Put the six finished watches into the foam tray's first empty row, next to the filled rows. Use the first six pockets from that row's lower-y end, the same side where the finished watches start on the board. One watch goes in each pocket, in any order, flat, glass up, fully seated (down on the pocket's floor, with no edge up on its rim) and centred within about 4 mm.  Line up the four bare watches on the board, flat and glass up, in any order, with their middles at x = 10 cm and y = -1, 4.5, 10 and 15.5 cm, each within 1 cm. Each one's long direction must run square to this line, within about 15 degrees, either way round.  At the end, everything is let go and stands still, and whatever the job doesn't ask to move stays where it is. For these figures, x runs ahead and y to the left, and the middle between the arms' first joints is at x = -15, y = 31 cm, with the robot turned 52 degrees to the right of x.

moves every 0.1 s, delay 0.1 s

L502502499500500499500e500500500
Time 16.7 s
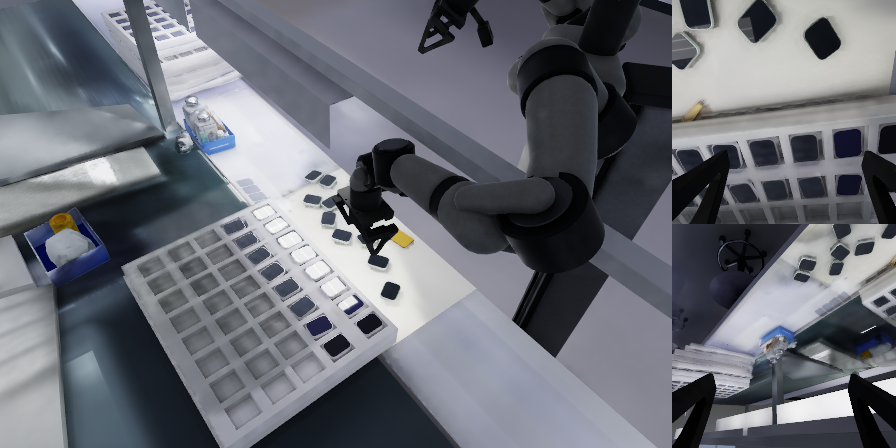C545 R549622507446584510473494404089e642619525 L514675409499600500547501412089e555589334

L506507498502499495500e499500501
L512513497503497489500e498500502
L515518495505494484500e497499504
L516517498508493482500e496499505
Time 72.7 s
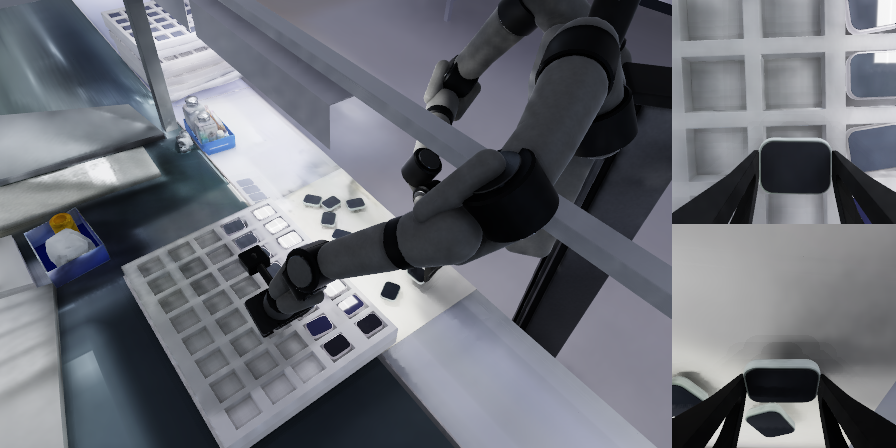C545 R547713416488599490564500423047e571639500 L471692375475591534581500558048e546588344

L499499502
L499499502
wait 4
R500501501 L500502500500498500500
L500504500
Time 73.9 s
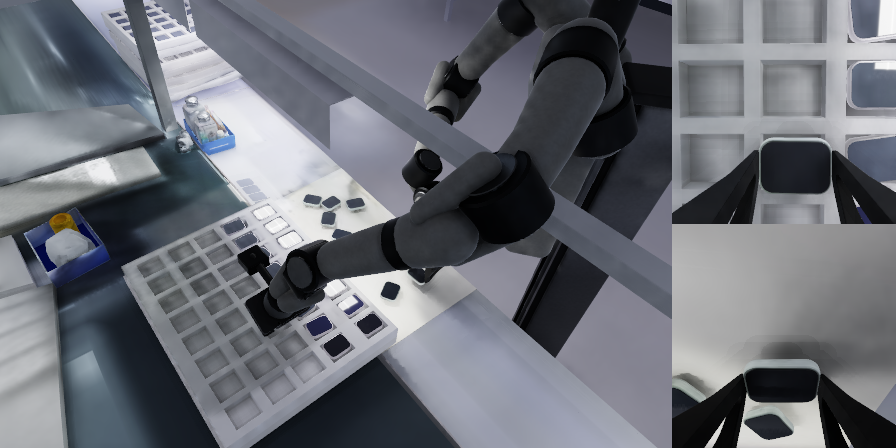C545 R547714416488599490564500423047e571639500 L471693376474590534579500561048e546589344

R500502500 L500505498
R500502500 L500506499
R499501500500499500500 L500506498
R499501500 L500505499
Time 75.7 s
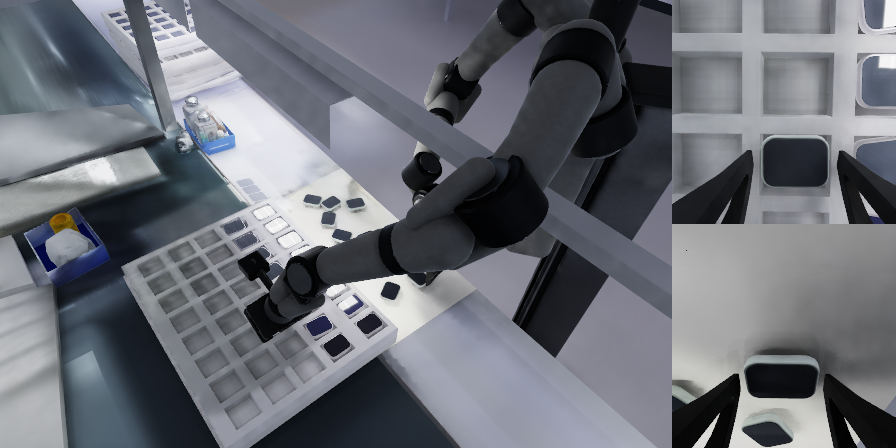C545 R547716416488599490565500424055e571640499 L470696376474590534579500562056e545591345

hold
hold
hold
hold
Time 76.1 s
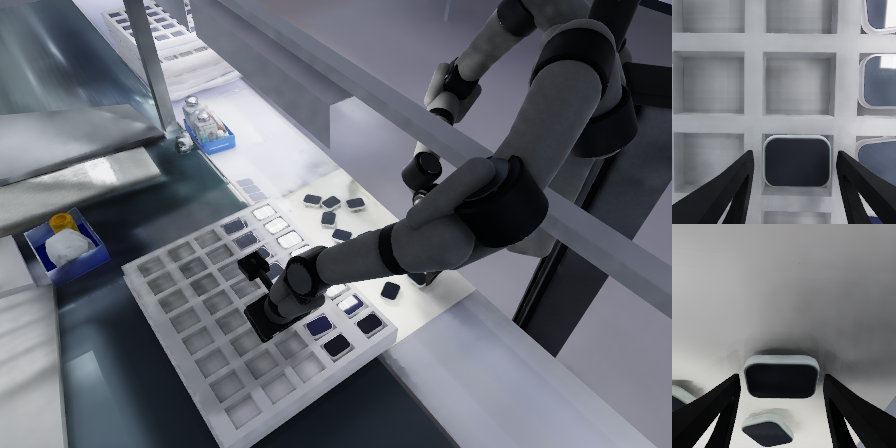C545 R547716416488599490565500424055e571640499 L470696376473590533578500562055e545591345

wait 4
R500497500 L500498500500500500508
R500494500 L500495500500500500508
R499487500 L500490499500500500505
R499482500 L499485498
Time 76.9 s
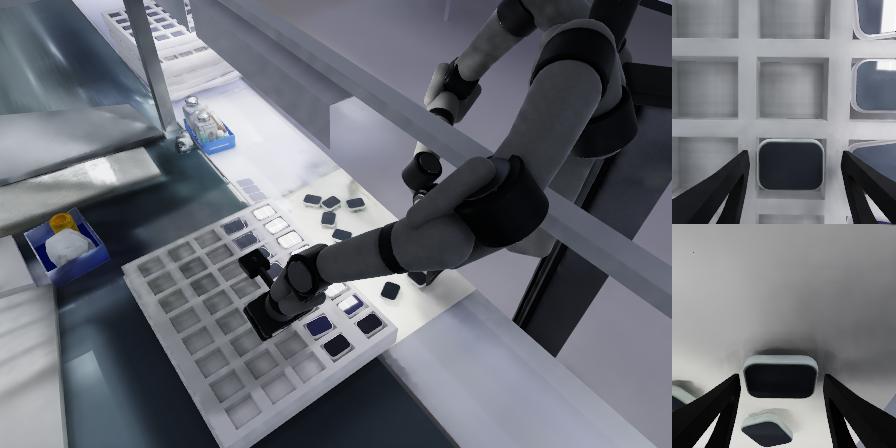C545 R548715416488599490565500424055e571639499 L471695377474590534579500562062e545590345

R495483503500502500500 L506485500500504500500
R491488508501504500500 L513488504500508499500
R485492515502507500500 L523494510500513499500
R481493517501508500500 L528496514500515500500
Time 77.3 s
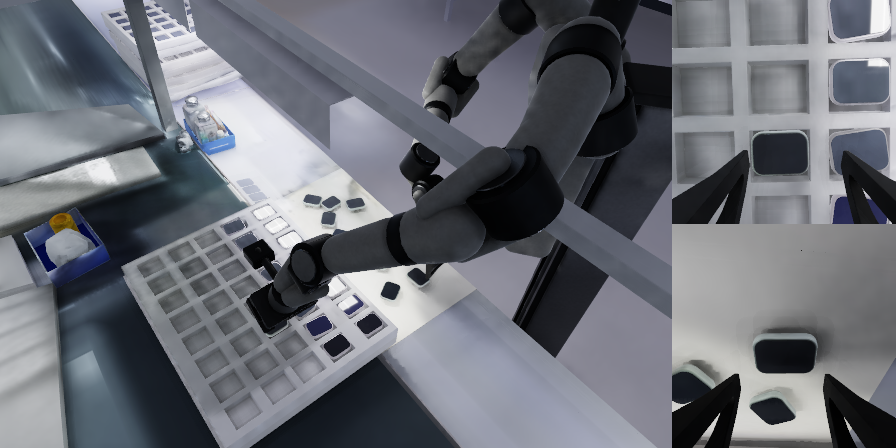C545 R546710417489599490563499422055e570637501 L474690378476590535582500557062e548587343

R486495513501506500500 L521497510500510500500
R487498513501506499500 L520497509500511500500
R484499515501507499500 L525497513500515500500
R482500517502507500500 L526499513501513499500
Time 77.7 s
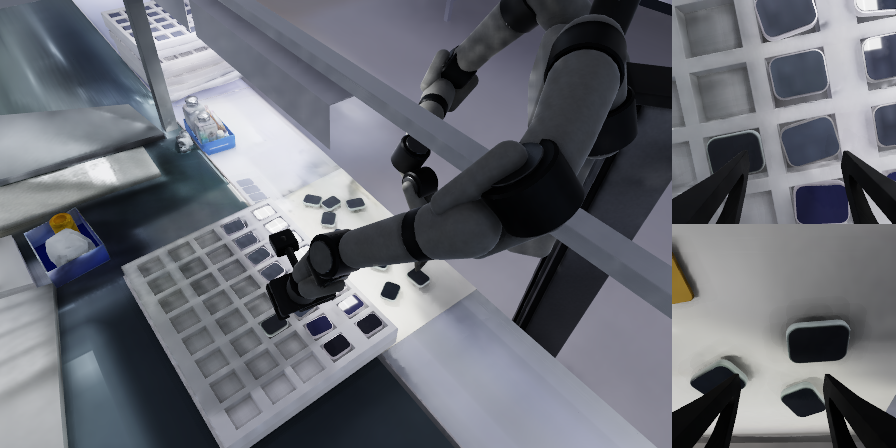C545 R541708422489599492556499417055e570635503 L483690383482590538591501542062e551584342

R483500518501508499500 L526499513500513500500
R483499517501509498500 L529498513500516500500
R483499517501508499500 L526499513500514499500
R483499517501507499500 L525499512500513500500
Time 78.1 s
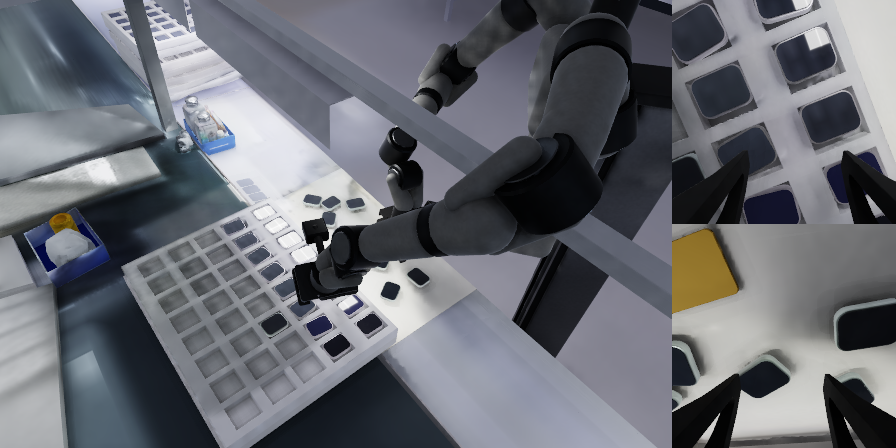C545 R535708427490599494547499412055e570633505 L494690389489590541597500525062e553581341

R482499518501508499500 L529498514500515500500
R483499517501507499500 L526499513500513499500
R484499516501507499500 L525498512500513500500
R482499517501508499500 L529498514500516500500
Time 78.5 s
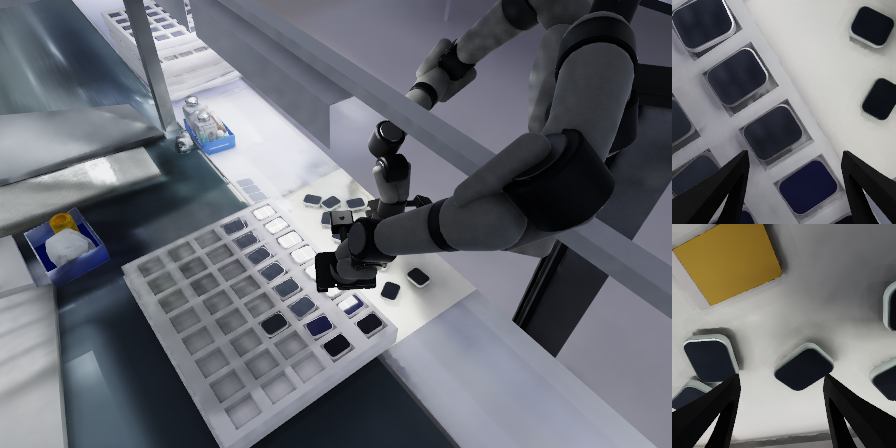C545 R528708434491600496538500407055e570631507 L505690395497591542600500506062e556580340

R483499516501508499500 L527500513500514499500
R484499516500508499500 L525499512500513500500
R483499517500508498500 L529499515500516500500
R483499516501507499500 L528499514500514499500
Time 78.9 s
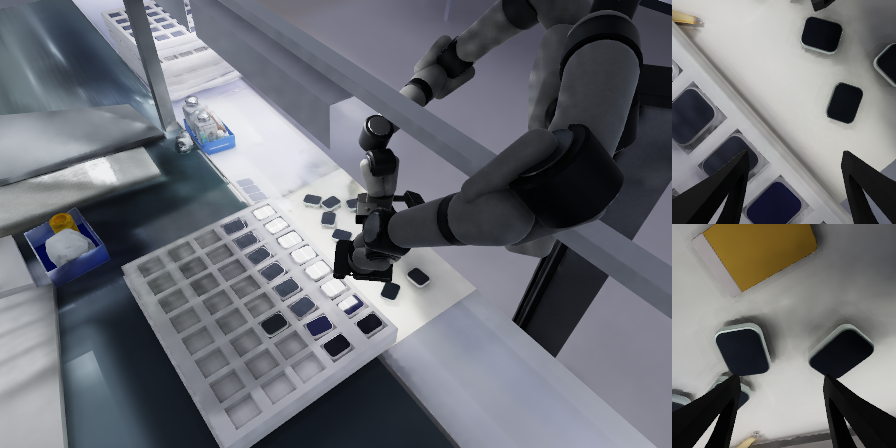C545 R521709440493600498528500404055e569630507 L516690400505591542599501487062e557578340

R483498516501507499500 L525500513500514499500
R483498515500508499500 L529501515500516499500
R483498515500507499500 L528502515500514499500
R484497514500507499500 L528504515500514499500
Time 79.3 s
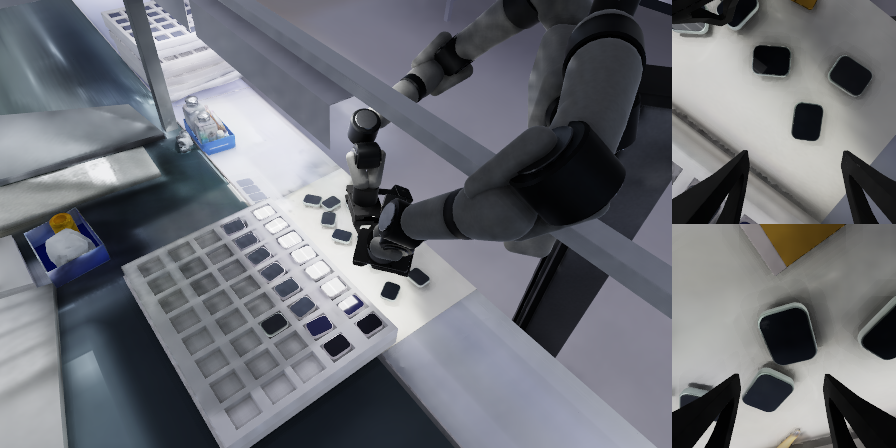C545 R515709448494600500517501402055e568629508 L527690406513590541595500469062e557578341

R482498515500508499500 L529507515500517500500
R483497513500507499500 L527507514500515500500
R483497513500506499500 L524512514500514500500
R481497513500507499500 L525518513500516500500
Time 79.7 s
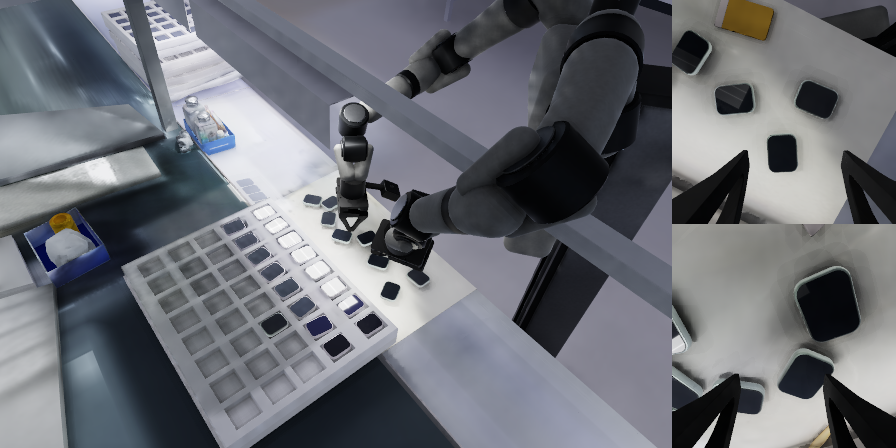C545 R508709454496600501507501400055e567627507 L537692411520590538588501452062e554580343

R484497512500506499500 L523517511500514499500
R486498511499506499500 L516520507500512499500
R487499508499505499500 L508522504499511501500
R487499509500505499500 L508522503500511500500
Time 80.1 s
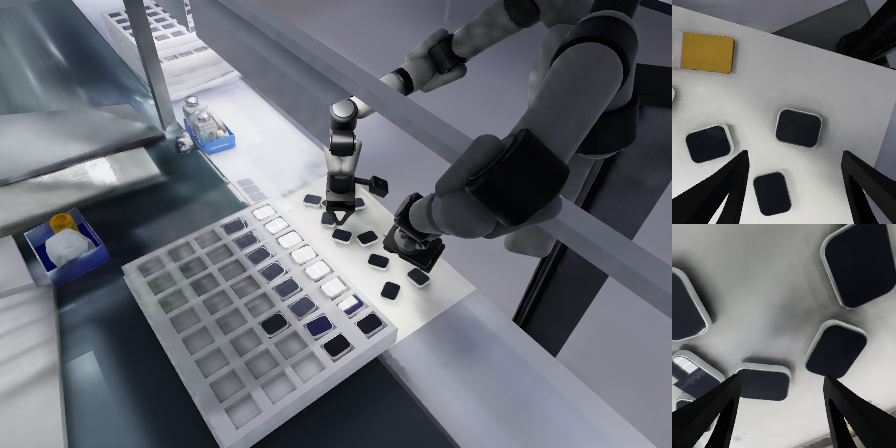C545 R502710459498600501498501400055e565627506 L545699415527590533578500437062e548585346

R490499506500504499500 L508517504500509500500
R493497504 L504512501500506500500
R495499503499502500500 L502510501500505500500
R495501502 L499511498500505501500
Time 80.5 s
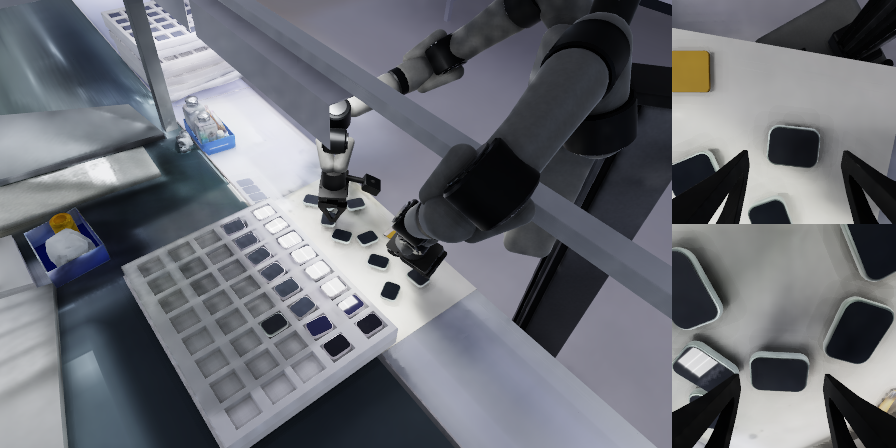C545 R499710462499600501492501400055e564627504 L548705417531590531571500430062e543590350

R496502502500502500500 L501510499500505501500
R497501501 L501508500500504500500
R497501501 L500507500500504500500
R497502502500502500500 L500507499500504501500
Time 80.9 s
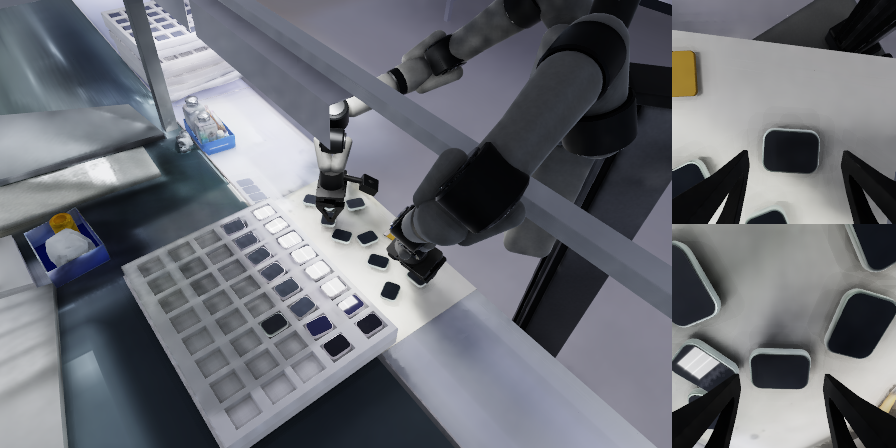C545 R498711463499600501491501400055e563627503 L549708416532590529568500426062e542592351

R497502502 L500506500500504501500
R498502501 L500506500500503500500
R498500501 L499505499
L499503499
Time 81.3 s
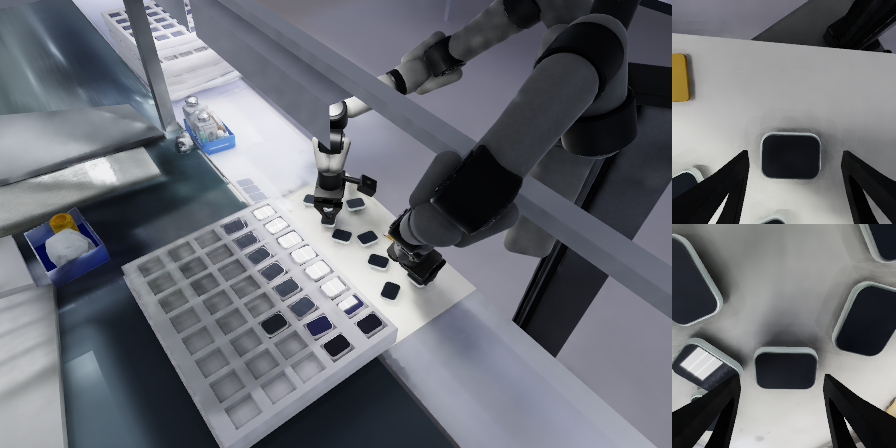C545 R497712463500600501489501401055e563627503 L549710417533590528566500424062e541593352

L499502499
L499502500
L499501500
L498501499
L498501499
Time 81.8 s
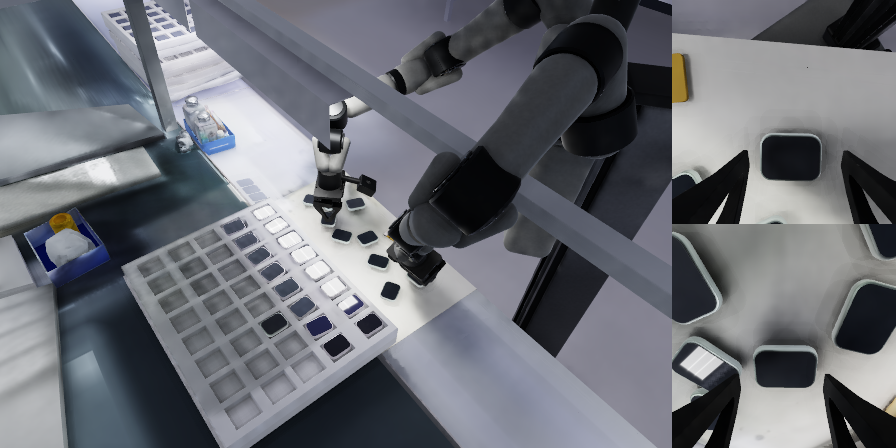C545 R497712463499600501489500401055e563627503 L549711417533590528565500424062e541594352

hold
hold
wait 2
R499502499 L500502500
R499504499 L500504501
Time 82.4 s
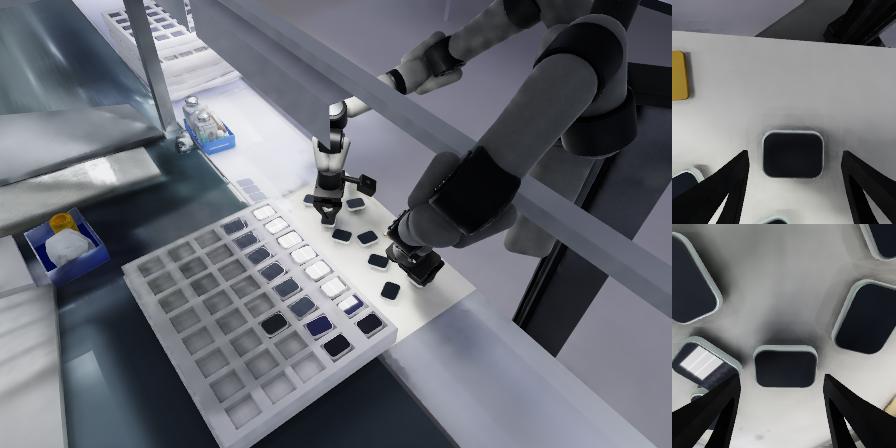C545 R497712463499600500489500401055e563627503 L548711417533590528565500424062e540594352

R499506499 L500505501
R501507499500501499500 L500505501
R501506499 L500505501
R500504499 L499503501
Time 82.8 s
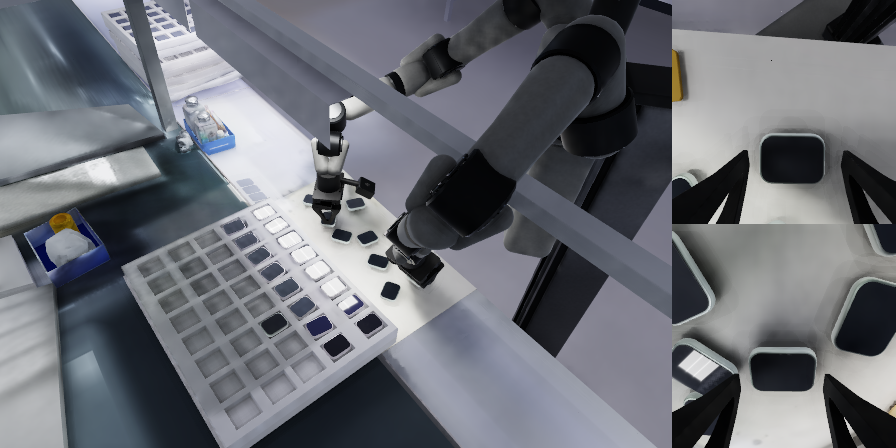C545 R497713463500600500488500401055e562628501 L549713417533590527564500423062e540596353

R500504499 L499503500
R500506500 L498504500
R501507500 L499505501
R501507500 L499505501
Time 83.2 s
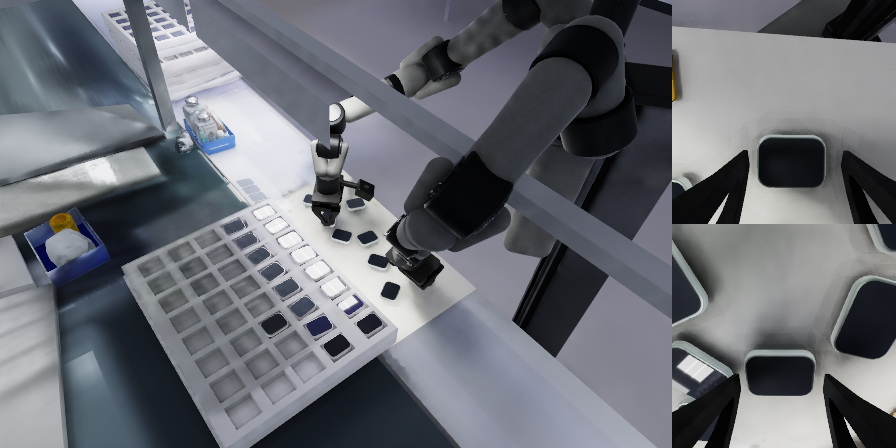C545 R496715463500600500488500401055e562629500 L549714417534590527564499423062e539597353

R501506500 L499505501
R501504500 L499503501
R501502500
L498500501
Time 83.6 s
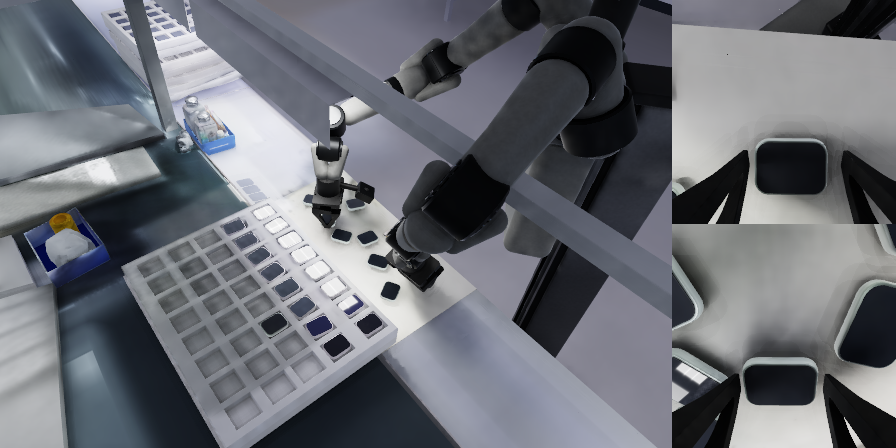C545 R496716463500600500488500401055e562630500 L549716417534590527564499423062e539598354

L498500500
hold
R501501501500500500485 L499500500500499500480
R500501501500500500485 L499500500500499500480
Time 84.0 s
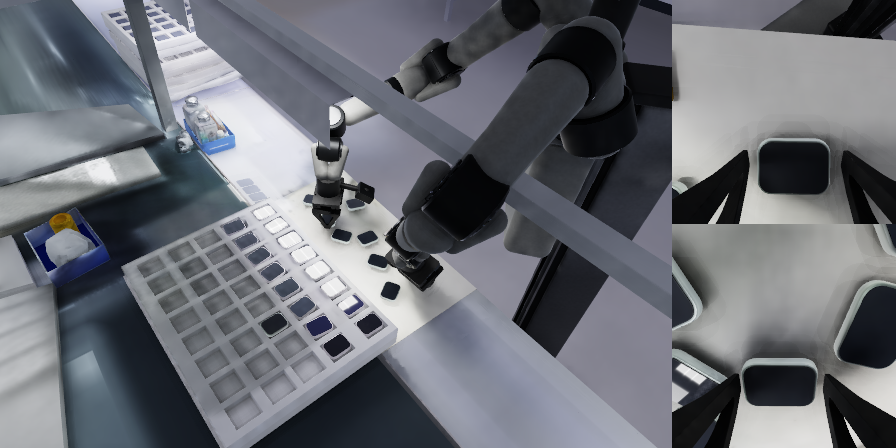C545 R496717463500600500488500401051e562630500 L549716417533590528564500424057e539598354

R500500500500500500493 L500500500500499500490
R500500501500500500494 L500500499499499500495
R501501500500500500494 L500500499499500500495
R501500500500500500504 L500500500500500500495
L501500500500500500505
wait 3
R499496499 L500497499
R499493500 L500494499
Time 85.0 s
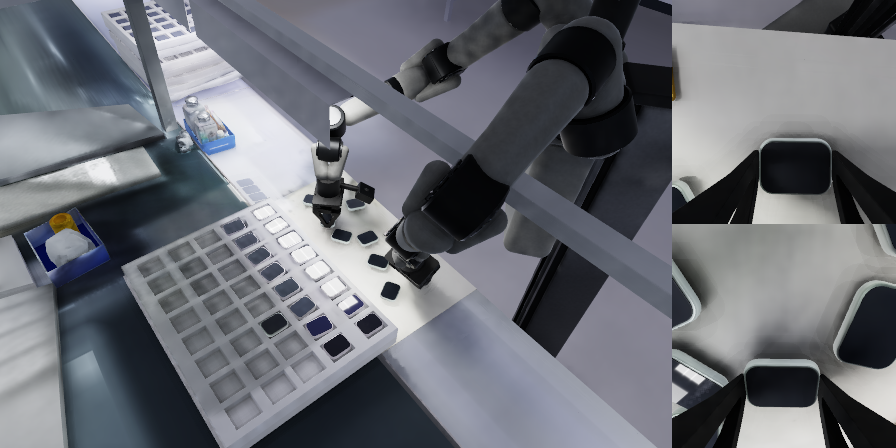C545 R496717462500600500488500401047e562630500 L548716417533590528565500424048e539598354

R499488501 L501489501
R499484502 L501486500
R501483500501498501500 L500482499500496499500
R503485498501496501500 L500479498499493499500
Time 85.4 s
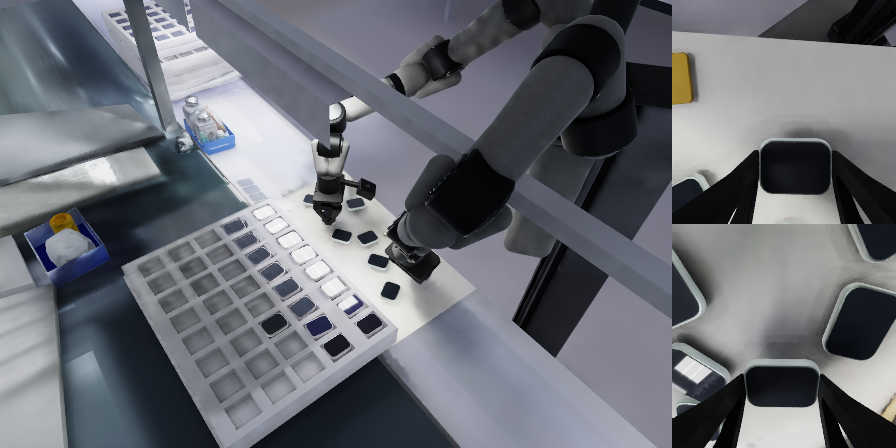C545 R497712461500600499489499401047e562628501 L548711418531590529565502424048e540595353

R511490492501493500500 L496473495499489499500
R517492488501492500500 L492467495500486499500
R513495490500494500500 L493477495499490499500
R512497491501494500500 L487481493499490499500
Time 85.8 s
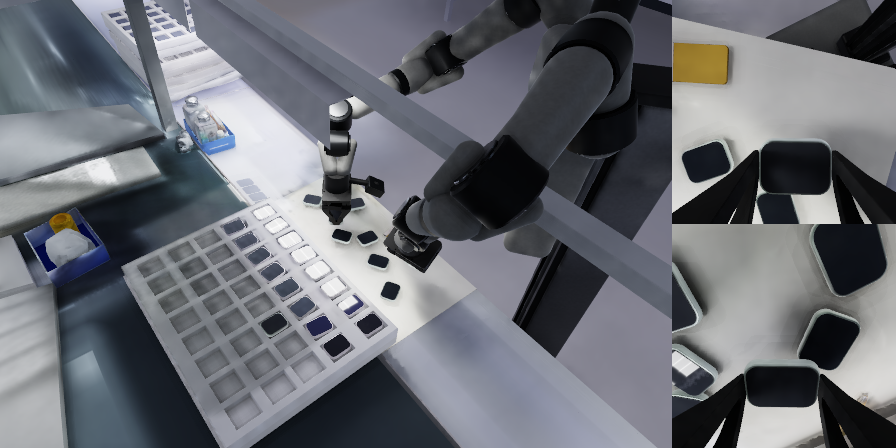C545 R502709456500600499499499400047e564627504 L545701417527590534576502435048e546587348

R516499489501493500500 L481478491500487499500
R517499486500493500500 L480478492500488500500
R516498486500493500500 L475484490500488500500
R519500487501492500500 L474487490500487498500
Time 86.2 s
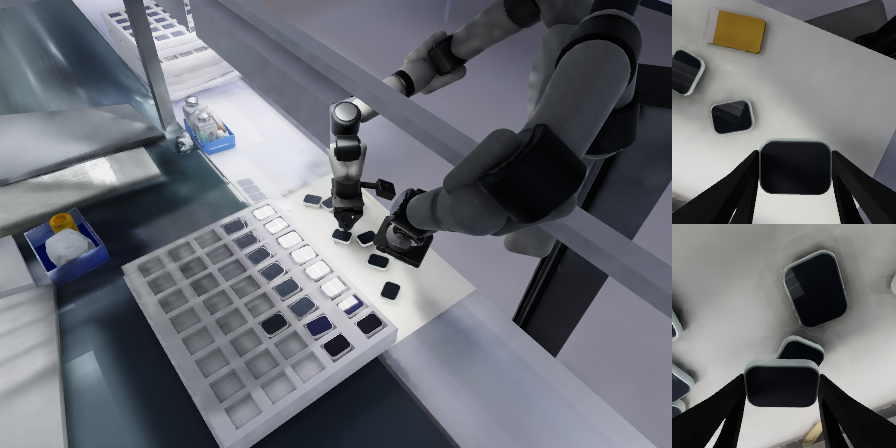C545 R508708451499600499509500400047e565627505 L537694414521591537586501449048e551581344

R517501487501493500500 L476490490500489499500
R516500487500493500500 L473493488500488500500
R518500485501492500500 L470495487500486499500
R517500486501492500500 L472497487499487499500
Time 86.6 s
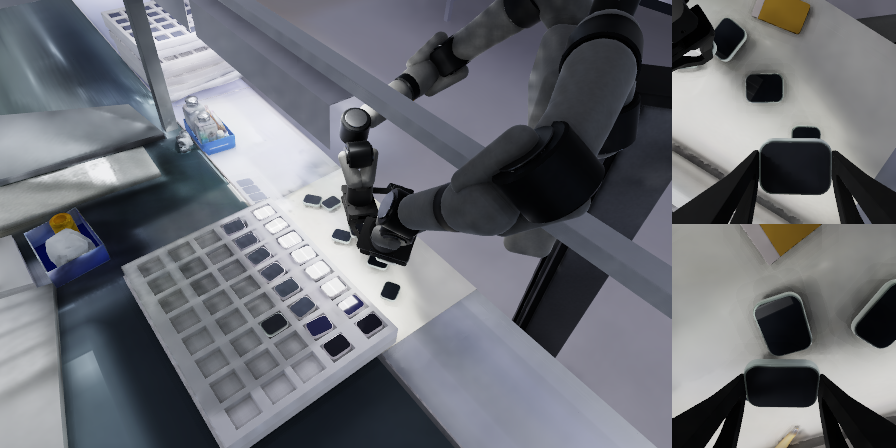C545 R515708445500600500519500402047e566628505 L526690411514590541594501465048e554579342

R517500486500492500500 L474500487499488499500
R518500484500492500500 L472501488500486499500
R516500485500492500500 L473501489500487499500
R517500485501492500500 L473501489501488499500
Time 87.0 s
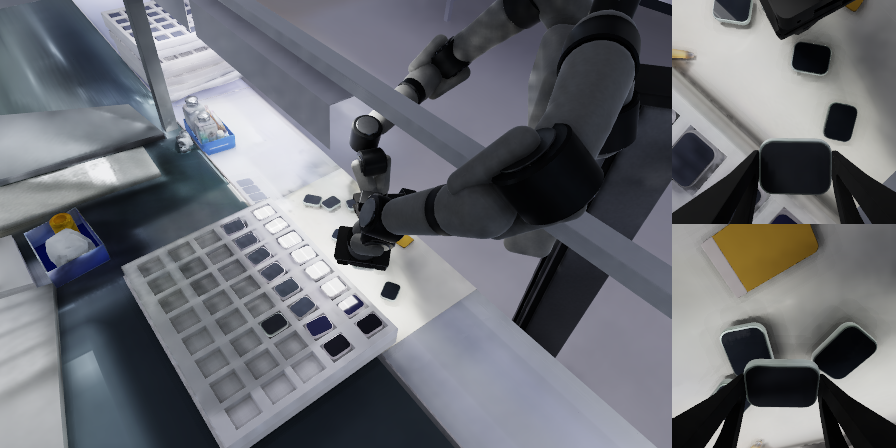C545 R523708439500600499529499404047e566629504 L514689406507591542598500483048e553580342

R518499484501491501500 L469501488501486500500
R516498483500492501500 L472500489500488500500
R515499484500492501500 L473501491500488500500
R517500484501491501500 L470501491501486500500
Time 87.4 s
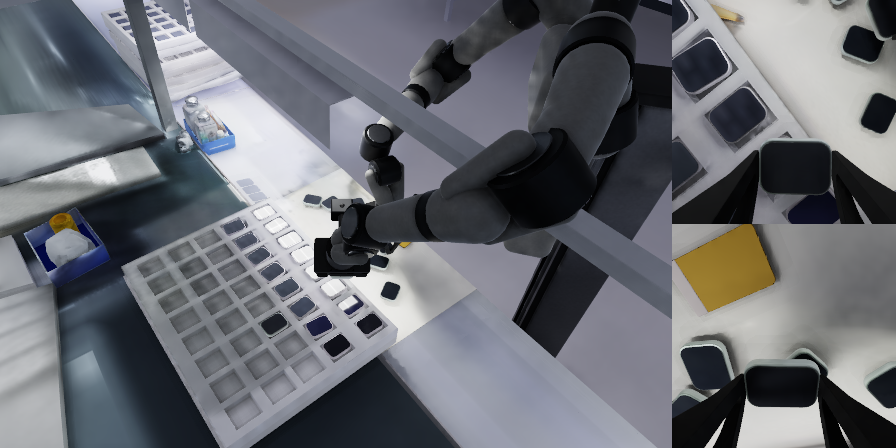C545 R530708433500600500540500408047e566630503 L502689401500591542600500501048e552581342

R517499484500492500500 L472501492501488500500
R516499484500492500500 L473501491500488500500
R517499483500491501500 L470501491500486500500
R517499484500492501500 L472500493501488500500
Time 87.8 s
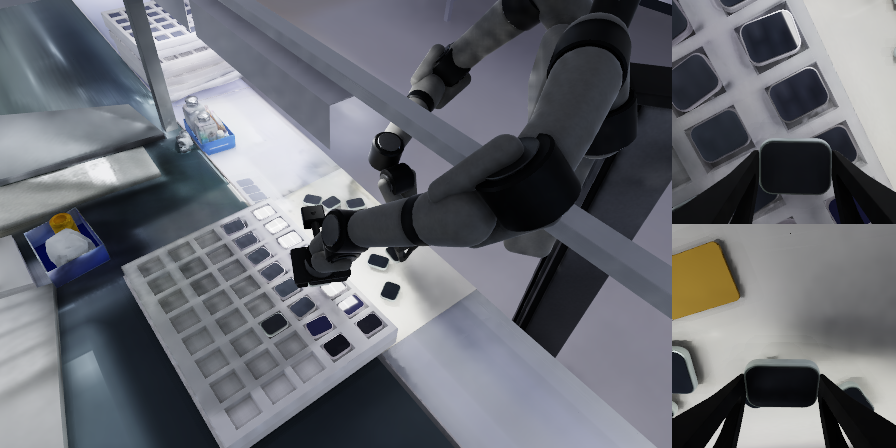C545 R537709426500600500550500413047e565632500 L490689396492591542598500520048e549583343

R517500483500492500500 L472501492501489500500
R517502483501491501500 L470502491501487500500
R516502485500492500500 L473501492500488500500
R510505491500494500500 L476501494500489500500
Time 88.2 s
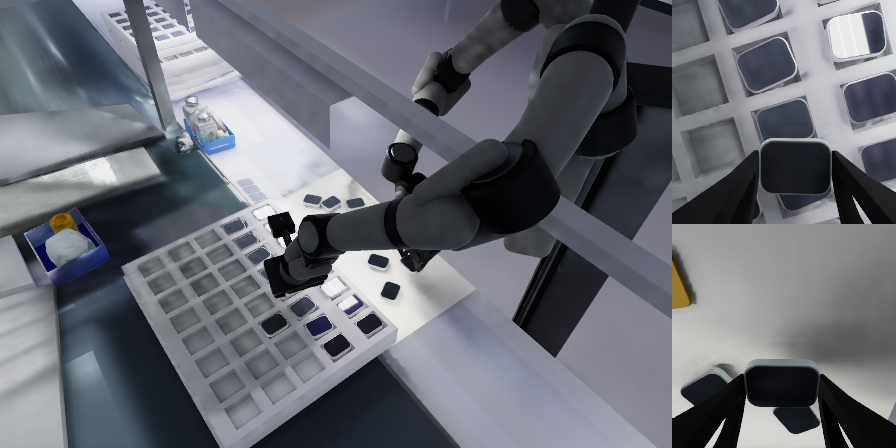C545 R545709419500600500560500420047e565634496 L478689392484590540593500537048e546586345

R504507495501496501500 L477502495501490500500
R504507496501497500500 L479501495501491500500
R505506497500497500500 L484501496500493500500
R502505498 L488501499500495500500
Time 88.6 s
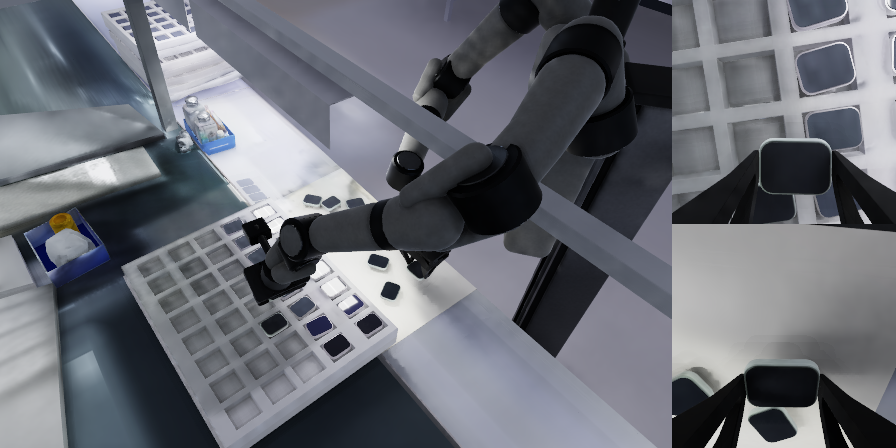C545 R547711417500600500564500423047e564636494 L469689389479591537587500550048e543589347

R502505499 L490502500501496500500
R501505500 L491503499501496500500
R500505501 L493503498501496500500
R500505502 L494503500501497500500
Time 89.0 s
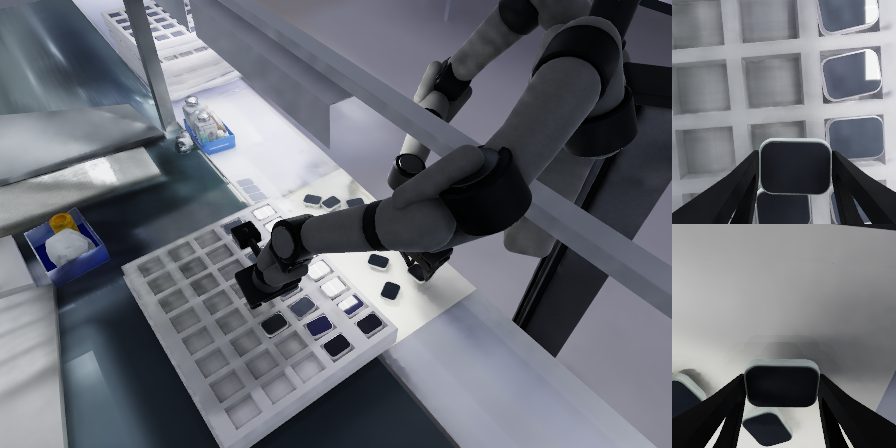C545 R547712416499600500565500424047e565637493 L465690387477591536584500555048e541590349

R500504501 L494502501500498501500
R500504501 L494502501500498501500
R500504501 L494502500501497500500
R499504501 L494501499501497500500
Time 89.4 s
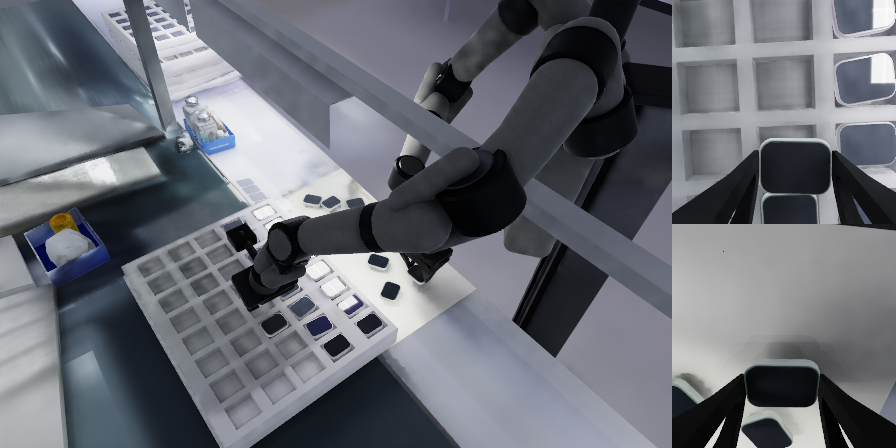C545 R547713416499600500565500424047e565637493 L463691387475590535582500557048e540592349

R500503501 L496501500
R500502501 L498500502
L498500502
R499502501 L498500502
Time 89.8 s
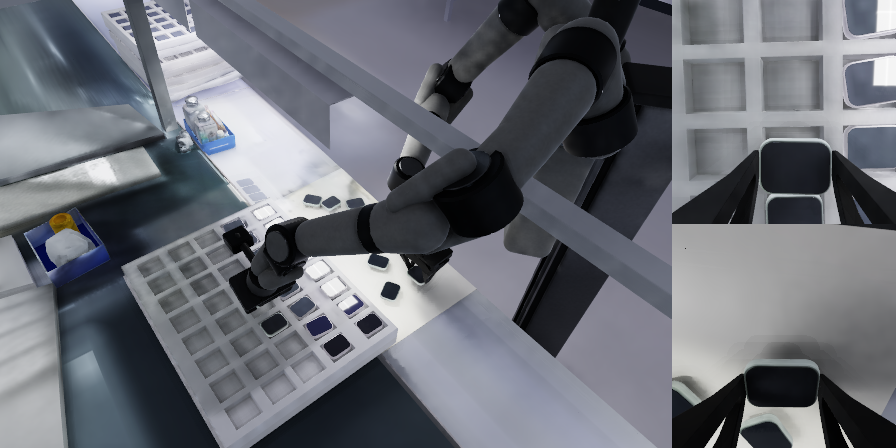C545 R547714416499600500565500424047e565638493 L463691386475590535581500559048e540592350

L498500502
hold
hold
hold
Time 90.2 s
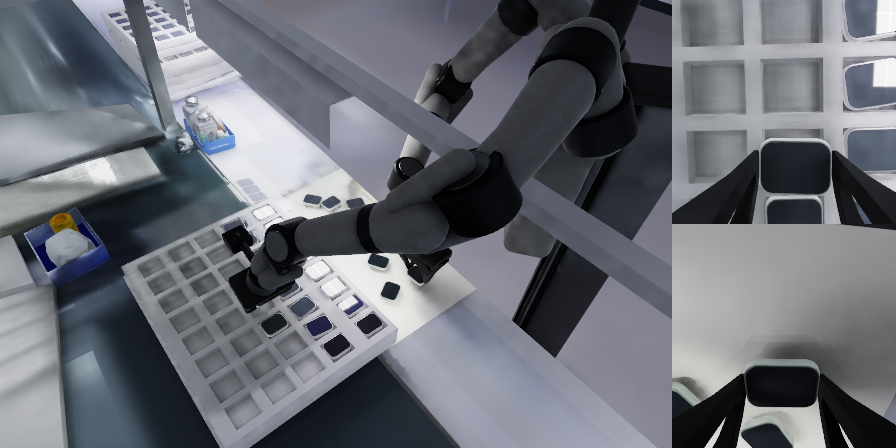C545 R547714416499600500565500424047e565638493 L462691387475590535581500559048e540592350

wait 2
L500502500
R500501500 L500504499500498500500
R500502500 L500505500
R500502500 L500504501
R500502500 L500504500500499500500
R500502500 L500505499500498500500
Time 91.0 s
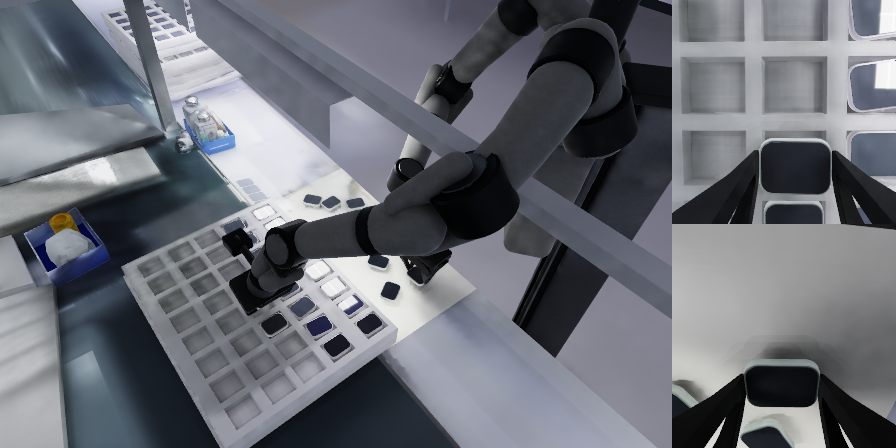C545 R547715416499600500565500424047e565638493 L462693387474590534580500561048e539594350

R500502500 L501505500
R500502500 L501504501500499500500
R501502500 L500504501
R501502500 L500505501
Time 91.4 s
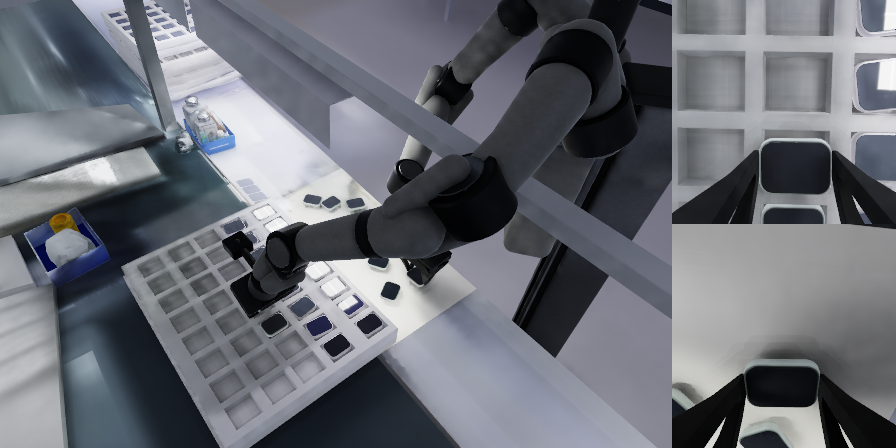C545 R547716416499600500565500424047e566639493 L462695386473590534578500562048e539595350

R500502499 L500506500
L500504500
hold
hold
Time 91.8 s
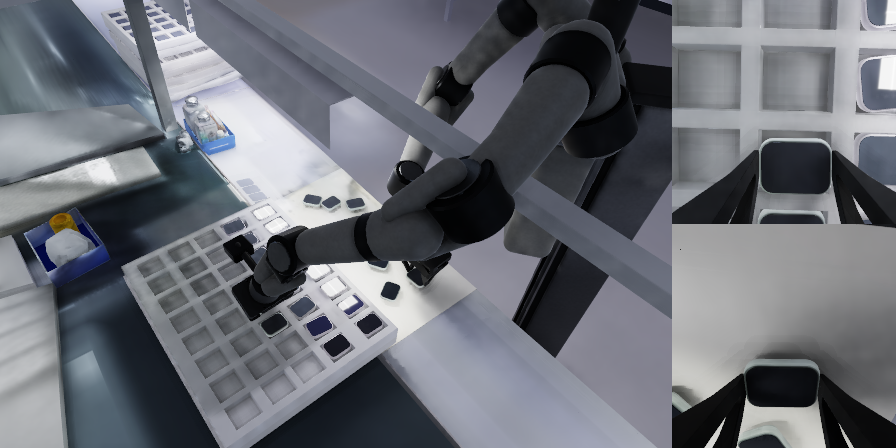C545 R547716416499600500565500424047e566639492 L463697386474591533578499563048e539596351

hold
hold
hold
hold
R500500500500499500514 L499500500500500500514
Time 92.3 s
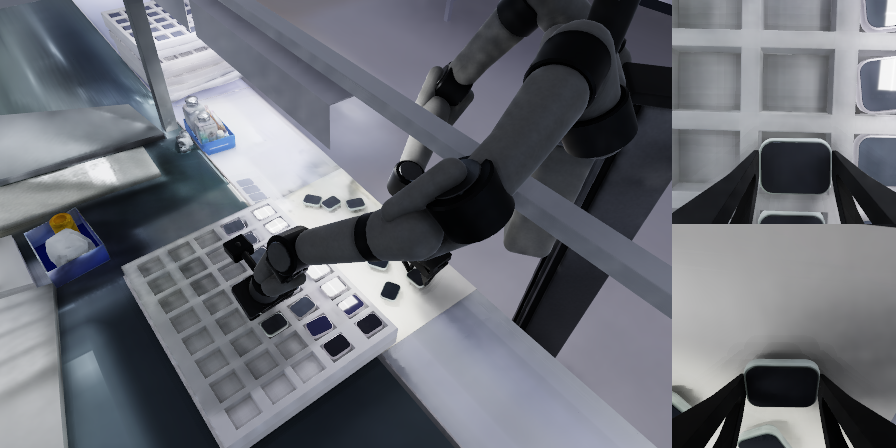C545 R547716416500600500565500424047e566639492 L462697386474590534578499563048e539596351

R500500500500499500508 L499500500500500500508
hold
hold
hold
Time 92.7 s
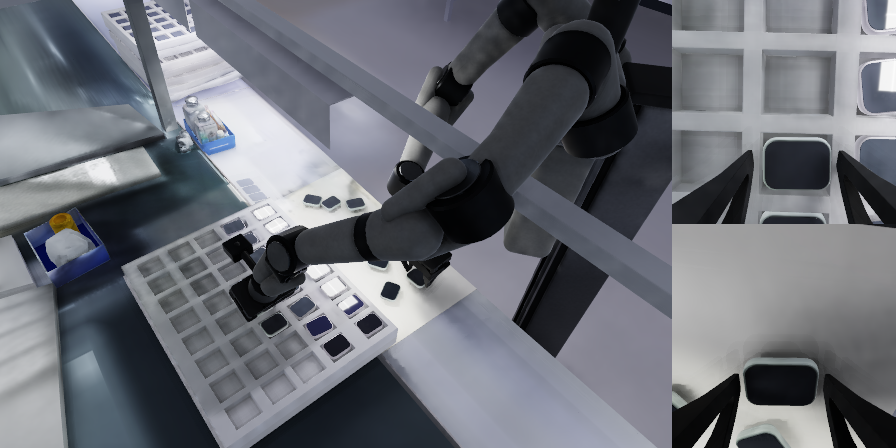C545 R547716416500600500565500424055e566639492 L462696387473590534578499563056e539596351

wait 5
R500497501500500500506 L501497500500500500508
R500494500500500500506 L501494500500500500508
R500488500500500500505 L501489500500500500505
R500482499 L500484501
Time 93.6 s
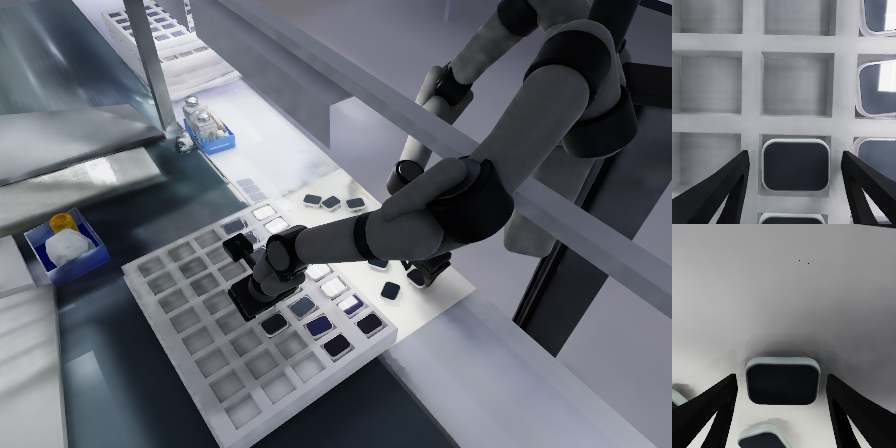C545 R547715416500600500565500424060e565638493 L462696387473590534578500562062e539595350

R497483503500504501500 L507485500500503500500
R494487508501508501500 L514487502500506500500
R488492517501512500500 L526493507501511499500
R482493522500515500500 L533495511501515500500
